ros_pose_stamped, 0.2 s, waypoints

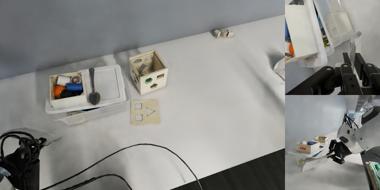R 458 270 167, 69 -37 -63, -52 35 -78, 13. Camera 149 -5 811, 51 -16 -84, -30 -95 0
pose: {position: {x: 0.4580, y: 0.2701, z: 0.1668}, orientation: {x: -0.439, y: 0.788, z: -0.363, w: 0.235}}
gripper: {position: 0.0134}

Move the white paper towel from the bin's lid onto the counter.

pose: {position: {x: 0.4793, y: 0.3134, z: 0.1300}, orientation: {x: -0.478, y: 0.772, z: -0.350, w: 0.230}}
gripper: {position: 0.0004}
